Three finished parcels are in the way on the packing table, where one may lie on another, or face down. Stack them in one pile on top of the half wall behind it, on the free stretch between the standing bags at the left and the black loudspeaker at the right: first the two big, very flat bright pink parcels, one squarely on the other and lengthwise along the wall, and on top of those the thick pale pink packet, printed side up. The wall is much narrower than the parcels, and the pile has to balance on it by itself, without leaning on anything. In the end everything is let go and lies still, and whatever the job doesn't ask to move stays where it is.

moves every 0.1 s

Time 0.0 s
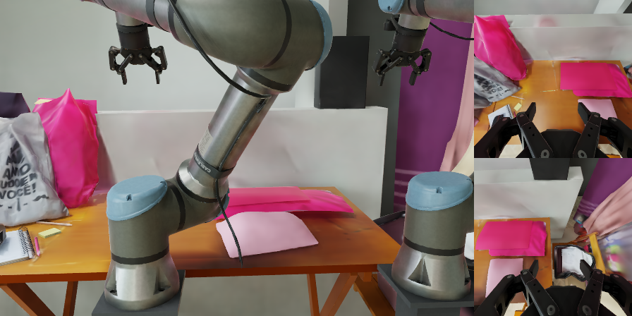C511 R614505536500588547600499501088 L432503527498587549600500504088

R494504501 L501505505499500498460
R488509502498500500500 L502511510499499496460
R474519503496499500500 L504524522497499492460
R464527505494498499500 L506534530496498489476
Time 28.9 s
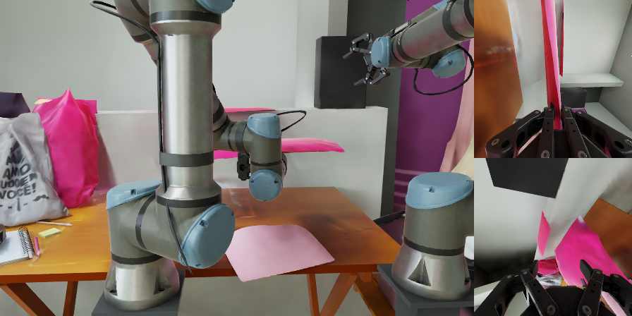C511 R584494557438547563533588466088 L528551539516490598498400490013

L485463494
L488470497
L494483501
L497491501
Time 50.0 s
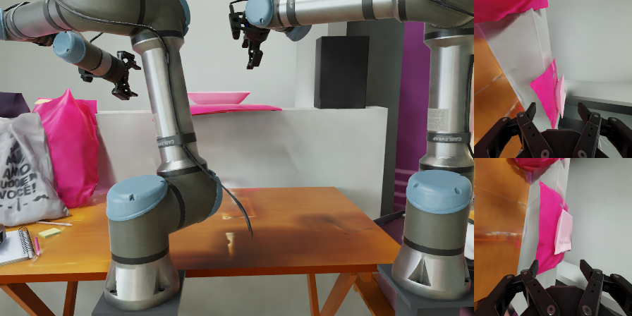C511 R506482590478559578484419557088 L415500584535531588511405529088

hold
hold
hold
hold
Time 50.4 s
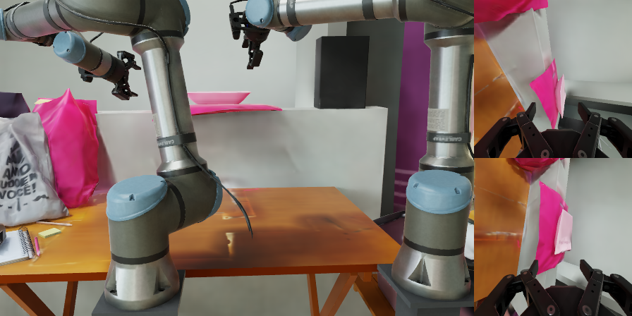C511 R506482590478559578484419557088 L415500584535531588511405529088

hold
hold
hold
hold
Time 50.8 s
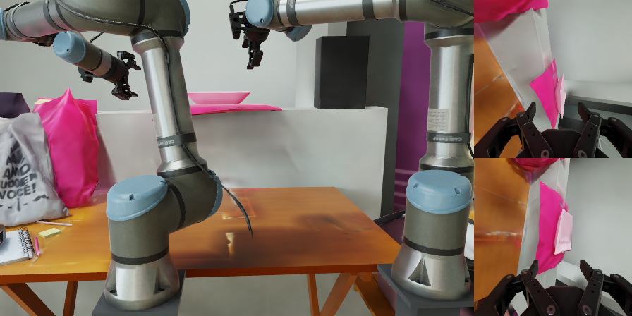C511 R506482590478559578484419557088 L415500584535531588511405529088

hold
hold
hold
hold
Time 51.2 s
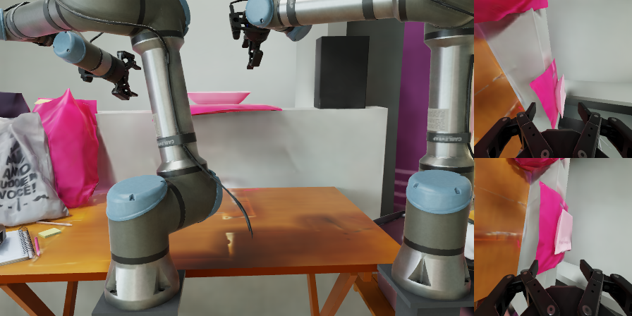C511 R506482590478559578484419557088 L415500584535531588511405529088

done
